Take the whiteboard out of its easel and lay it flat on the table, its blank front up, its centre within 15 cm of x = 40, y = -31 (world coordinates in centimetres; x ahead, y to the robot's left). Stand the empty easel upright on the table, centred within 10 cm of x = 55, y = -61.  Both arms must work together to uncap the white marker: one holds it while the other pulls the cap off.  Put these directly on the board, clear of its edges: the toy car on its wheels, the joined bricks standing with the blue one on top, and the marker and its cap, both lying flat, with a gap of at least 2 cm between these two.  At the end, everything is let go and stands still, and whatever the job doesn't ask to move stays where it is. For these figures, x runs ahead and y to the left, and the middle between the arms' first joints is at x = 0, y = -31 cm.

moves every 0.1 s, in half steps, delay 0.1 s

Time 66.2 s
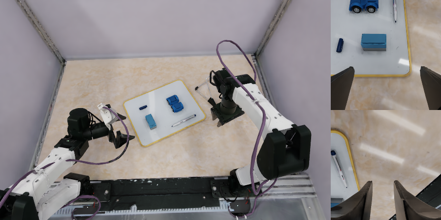C560 R553688341515599506544499410033 L460685336587528542544498410094

hold
hold
hold
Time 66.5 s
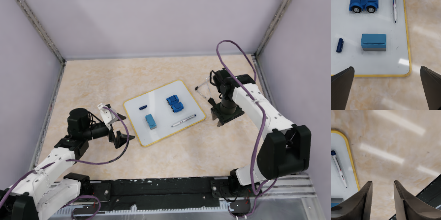C560 R553688341515599506544499410033 L460685336587528541544498410094

done
